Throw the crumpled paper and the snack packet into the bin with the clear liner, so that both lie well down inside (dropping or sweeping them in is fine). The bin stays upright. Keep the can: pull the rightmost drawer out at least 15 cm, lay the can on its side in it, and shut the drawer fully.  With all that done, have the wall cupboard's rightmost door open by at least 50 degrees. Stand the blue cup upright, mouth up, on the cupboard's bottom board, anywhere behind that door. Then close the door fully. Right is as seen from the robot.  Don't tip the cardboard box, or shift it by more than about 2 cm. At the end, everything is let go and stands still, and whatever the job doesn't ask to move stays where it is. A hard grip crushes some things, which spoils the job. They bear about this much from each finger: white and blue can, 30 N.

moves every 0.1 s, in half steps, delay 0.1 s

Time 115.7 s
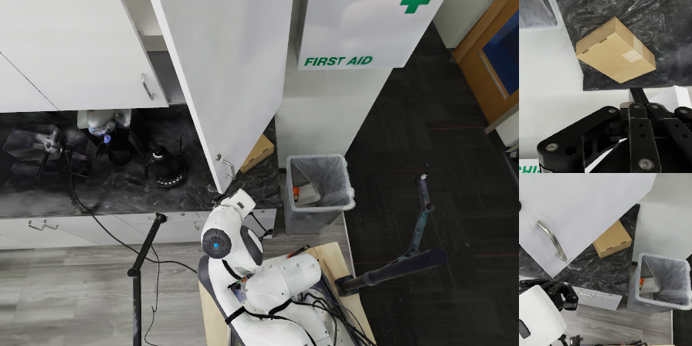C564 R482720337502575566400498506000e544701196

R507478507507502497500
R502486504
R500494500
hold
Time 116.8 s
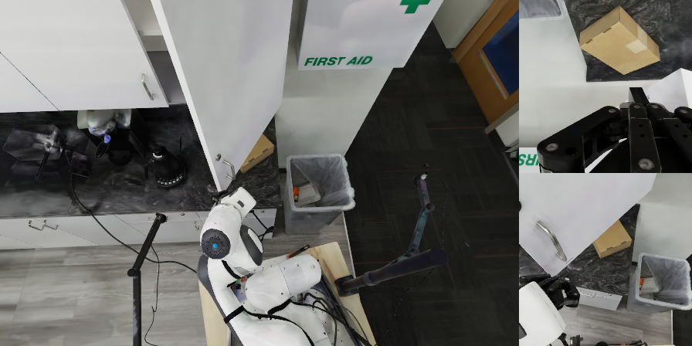C564 R483717338504573568400500506000e542701196

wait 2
R487502506
R472502513
R459502519
R451502525
R438502537498502503500
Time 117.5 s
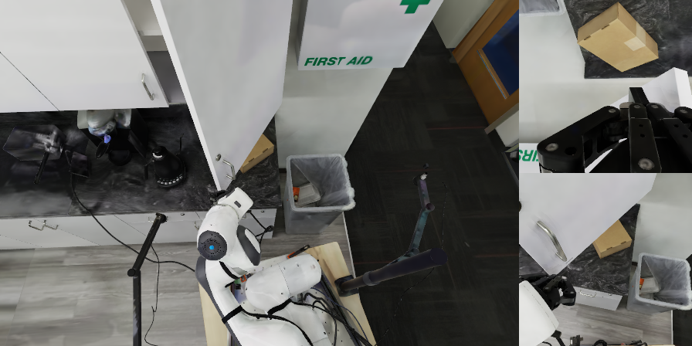C564 R480717340504571570400501505000e540699196

R429500544500502504500
R416502553502500504500
R407502559504498505500
R402502563506498506500
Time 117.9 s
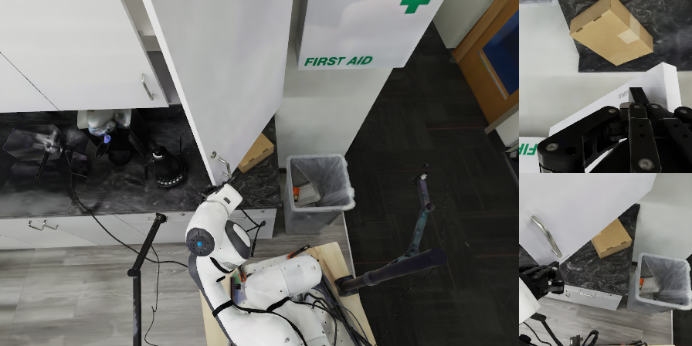C564 R471717345504568573400502504000e534692200

R403502566506498506500
R404502569506498506500
R407502571506498506500
R409502575506498506500
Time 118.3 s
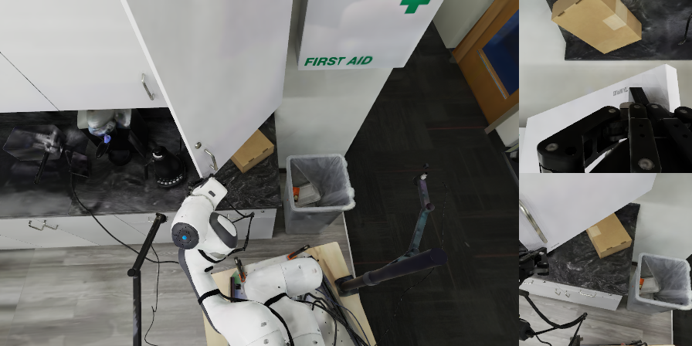C564 R459717353502564577400501502000e524683205

R413500577507498504500
R415500581507498504500
R417500582507498504500
R417500585507498507500
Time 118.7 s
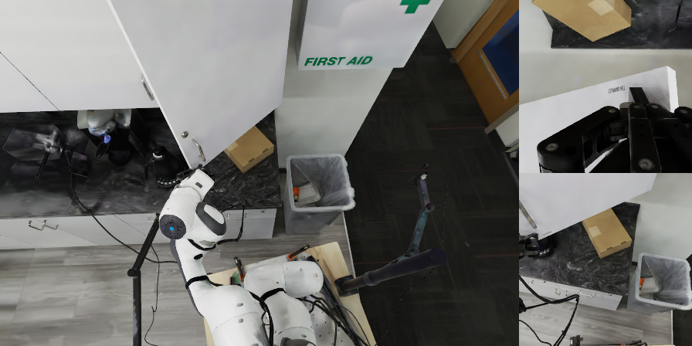C564 R449717363500560580400501500000e512677213

R419500586507498507500
R422498588507498507500
R426498590507496507500
R429496592507496507500
